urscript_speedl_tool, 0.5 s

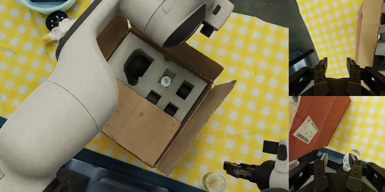R 234 790 -20, -34 92 16, 93 36 -9, 45. L 119 773 376, 8 98 19, -56 20 -80, 41. Camera 1102, 0 98 20, 100 0 0

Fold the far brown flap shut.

speedl(in_tool([0.024, -0.027, 0.008, -0.10, 0.00, -0.41]), a=5) # right
rq_move(119) # right
speedl(in_tool([0.000, 0.119, -0.002, 0.00, 0.00, -0.01]), a=5) # left
rq_move(131) # left
